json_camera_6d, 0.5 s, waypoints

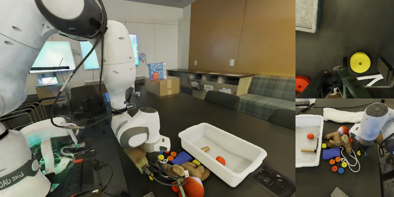R 18 370 588, 4 95 32, -58 -24 78, 50. Camera 553, -5 -95 -30
{"arm": {"position": [0.018, 0.370, 0.588], "rotation": [-0.810, 0.215, -0.545, -0.585, -0.236, 0.776], "gripper": 0.050}}

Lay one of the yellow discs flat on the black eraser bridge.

{"arm": {"position": [0.022, 0.377, 0.590], "rotation": [-0.808, 0.216, -0.549, -0.588, -0.220, 0.778], "gripper": 0.050}}
